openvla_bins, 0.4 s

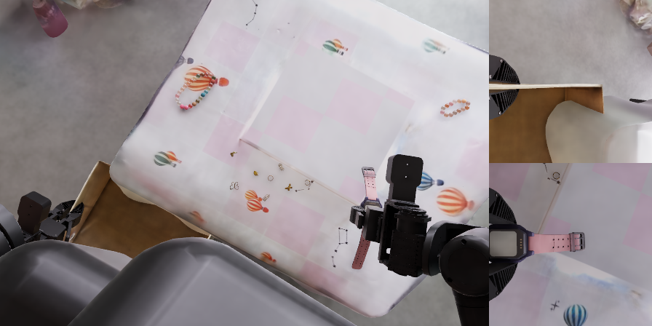R 252 102 878, 3 -5 100, 99 12 -2, 42. L -395 106 1038, 26 -36 90, 89 46 -7, 3. Camera 981, 0 -17 -99

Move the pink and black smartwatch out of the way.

142 135 165 127 128 136 0 128 128 128 128 128 128 0
